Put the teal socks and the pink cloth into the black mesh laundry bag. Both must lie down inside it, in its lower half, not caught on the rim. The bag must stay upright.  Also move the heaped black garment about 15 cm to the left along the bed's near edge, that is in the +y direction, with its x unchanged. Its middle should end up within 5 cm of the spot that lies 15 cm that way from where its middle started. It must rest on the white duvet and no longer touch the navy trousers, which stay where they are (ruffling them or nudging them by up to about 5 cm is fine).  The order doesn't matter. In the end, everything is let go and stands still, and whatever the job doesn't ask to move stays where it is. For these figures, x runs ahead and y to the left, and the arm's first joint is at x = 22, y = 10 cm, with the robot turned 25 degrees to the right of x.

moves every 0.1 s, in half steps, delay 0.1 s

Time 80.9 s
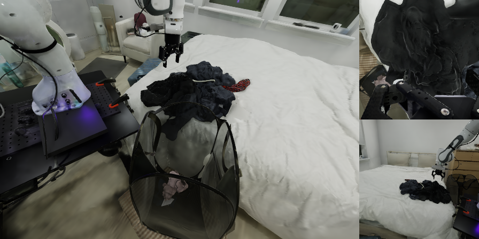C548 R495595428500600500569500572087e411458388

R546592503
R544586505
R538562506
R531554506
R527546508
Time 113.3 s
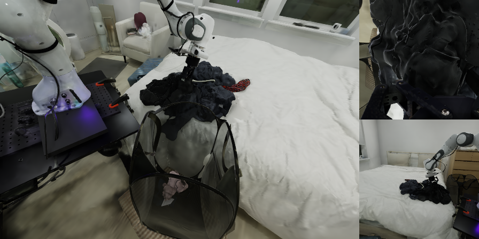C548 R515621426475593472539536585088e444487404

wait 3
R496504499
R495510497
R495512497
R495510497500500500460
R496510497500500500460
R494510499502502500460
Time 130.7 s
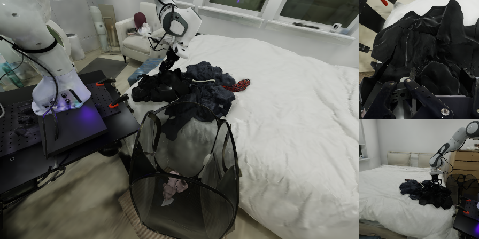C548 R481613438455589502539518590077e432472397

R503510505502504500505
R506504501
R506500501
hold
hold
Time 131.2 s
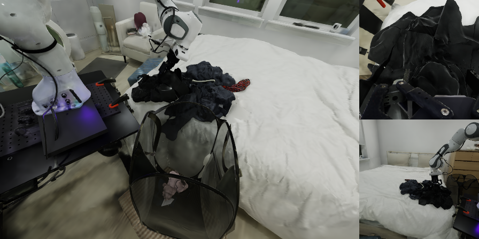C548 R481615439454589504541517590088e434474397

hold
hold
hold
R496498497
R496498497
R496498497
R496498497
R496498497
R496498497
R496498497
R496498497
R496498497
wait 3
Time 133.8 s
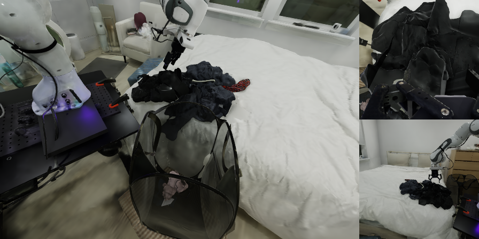C548 R491600438463593507544511589088e428468393

R577498461510498500500
R577514461510498500500
R578524467510496502500
R577528471508496502500
R560526484508496502500
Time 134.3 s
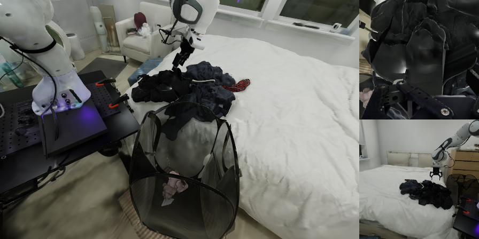C548 R504598429468594511546505589088e430469390

R554524486508496502500
R549520490508496502500
R549518490508496502500
R547518489506496501500
R543518490506496501500
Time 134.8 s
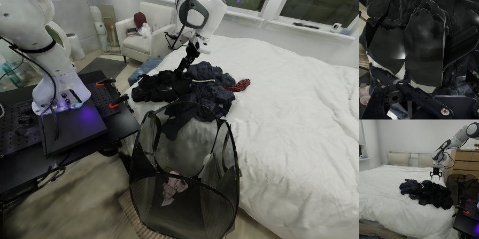C548 R511600425469594513546503589088e434472390

R538518492506496501500
R534518493506496501500
R534516493506496501500
R534516493506496501500
R531516496505496503500
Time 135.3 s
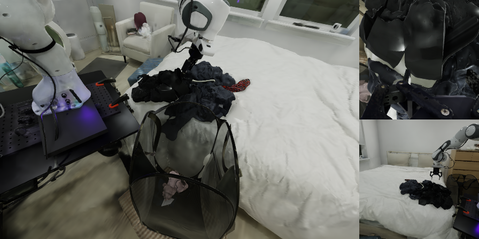C548 R515601423470595514546502589088e436473389

R527516497505496503500
R520514500505496503500
R516514501505496503500
R516512501505496503500
R516512501505496503500
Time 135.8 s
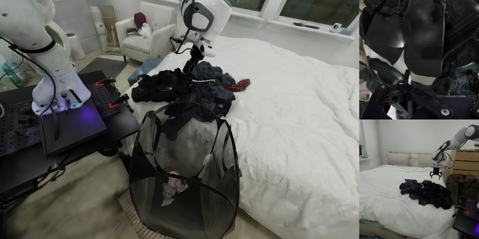C548 R517602423471595514546501589088e438475389

R514510501504498503500
R508508502
R504502503
R499498504
R497494504
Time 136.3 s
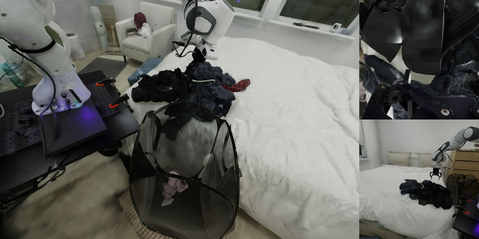C548 R519604423470594515545500589088e440477389

R498494502
R496496499
R496498499
R496498497
R496498499
R496498499
R496498499
R501516494498500498460
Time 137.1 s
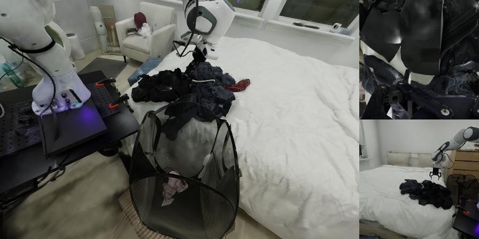C548 R519603423469594516545500589088e440477389

R507534487498500498460
R512552482497500495460
R517566479496500491460
R521576478494498489460
R523578476494498489460
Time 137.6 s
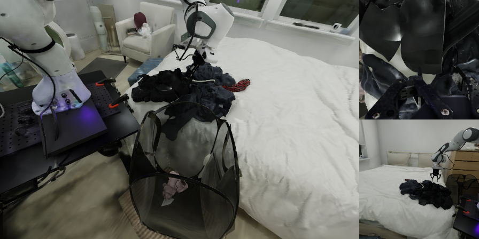C548 R520608422470594516546500589048e442479389

R524576474492496488465
R524574472492496488475
R524574472492496488486
R524572474492496488495
R520572480492496490500
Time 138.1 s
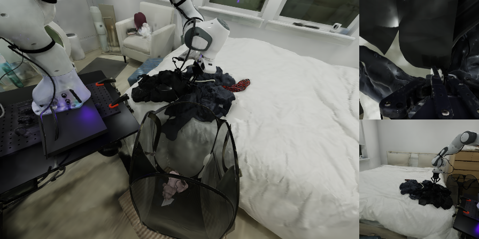C548 R522620419474596515547499588008e446484389

R518572483494494491500
R515572489493494493500
R514570491493494493500
R507566495495494495500
R502562500495494495500
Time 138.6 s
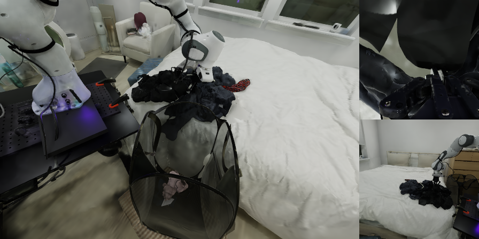C548 R522631417476596514547499588008e450489390

R490546508495494495500
R481534514495496493500
R472522517495496493500
R462514517495496493500
R454508517497498495500
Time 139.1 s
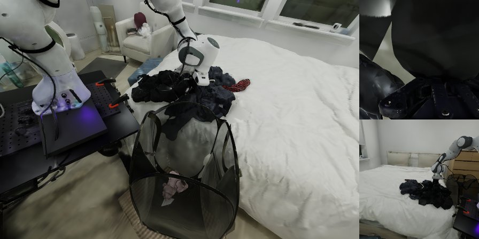C548 R519637420476596513545500589008e451492391

R450502516497500495500
R448498516
R452496515
R456494514
R463494511
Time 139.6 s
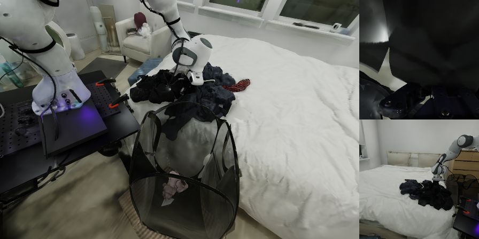C548 R512639422476596512544500590008e450490393

R467494510
R470494508
R472494509
R471494510
R469494510
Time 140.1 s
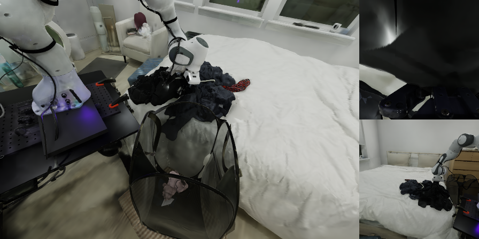C548 R508639424476596512544500590008e448488393

R474494509
R478494508
R483494505
R485494503
R487494503
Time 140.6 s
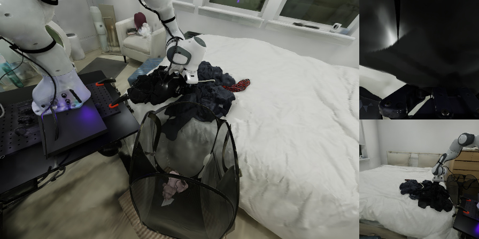C548 R506639425477597512545500589008e447487394

R492496500
R496498499
hold
hold
R502502498
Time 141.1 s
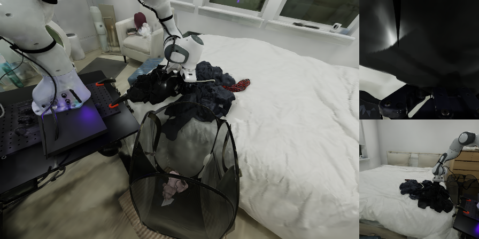C548 R504638425478597512545500589008e446485394

R502502498
R504502499
R504502499
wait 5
R489502506502500502500
R473502511503500507500
R461502512504498509500
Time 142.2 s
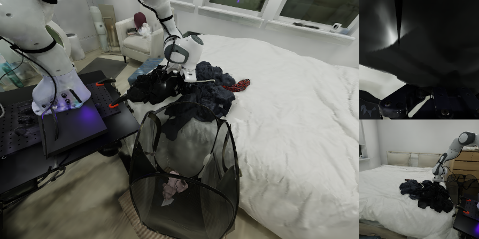C548 R504639425478597511545500589008e446485395

R452502515506498511500
R449500518506498511500
R458496516506496509500
R465494513506496509500
R467492510506496509500
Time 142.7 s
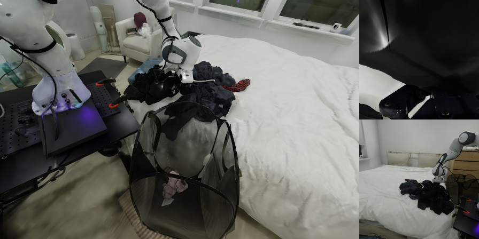C548 R499640427474596513546501589008e446485395

R470490508506498509500
R470490508507498507500
R468488508507498507500
R472488507507496507500
R479486504507496506500
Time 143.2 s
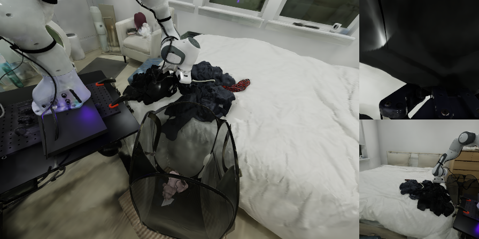C548 R496640428472595514546501589008e446485395

R484486501505496505500
R486486499505498503500
R488486500505498503500
R488486500505498503500
R490486500
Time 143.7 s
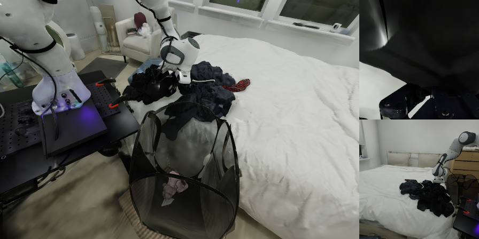C548 R494640428470594515546501589008e446485395

R492490500
R496494501
hold
hold
hold
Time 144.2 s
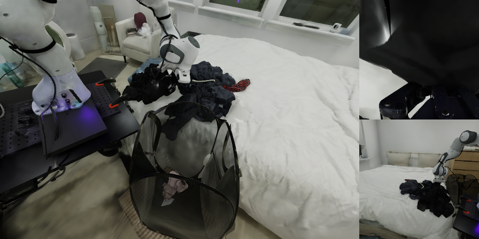C548 R493638428469594516545500589008e445484393

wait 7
R518486491
R536470483
R550450475
R559434471
R553400472498498498510
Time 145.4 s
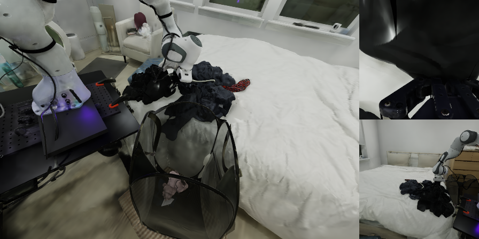C548 R496635427469594516546499589008e444482392

R542372474497498495510
R527350477495496495516
R515336478493496494509
R495334483491498494517
R479336483489500492510
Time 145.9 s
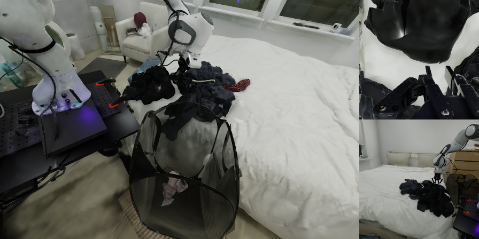C548 R503612426470594518545497589029e435472389

R453346490489502492519
R431354496489502492512
R409368504489502492522
R394378509489502492513
R383390515487502491525
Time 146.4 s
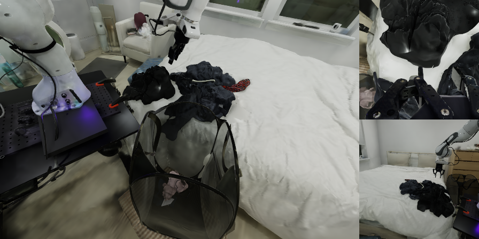C548 R495584428473595516544497590055e414459386

R376396518489502492516
R374402519490502490525
R374404519490504490518
R411432508492504490508
R447460497493506493500
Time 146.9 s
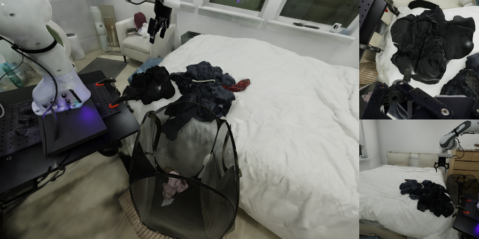C548 R473565435475596513543499590088e390452382

R480486488495506495500
R498500487496506497500
R506506491496506499500
R510504492498506498500
R511502494
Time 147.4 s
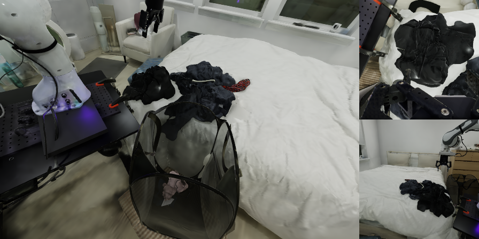C548 R467561435477597512544499590088e381452380

R511502494
R511502496
R509502498
R504502499
hold
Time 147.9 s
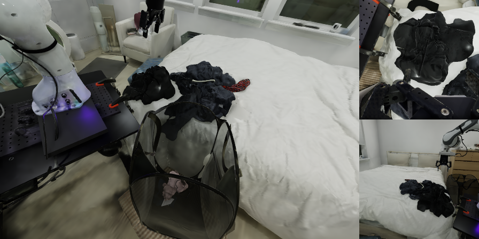C548 R468561434478597512545499589088e381452380

hold
hold
hold
hold
hold
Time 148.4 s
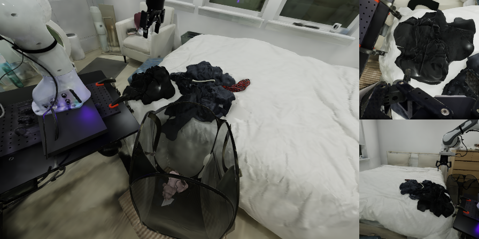C548 R468562434479597512545499589088e381452380

hold
hold
hold
hold
hold
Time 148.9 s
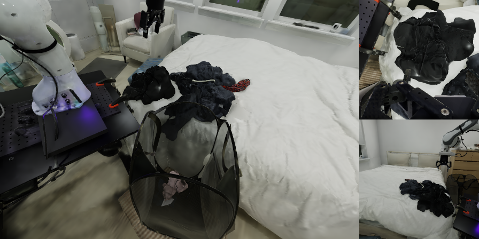C548 R468562434479597512545499589088e381452380

hold
hold
hold
hold
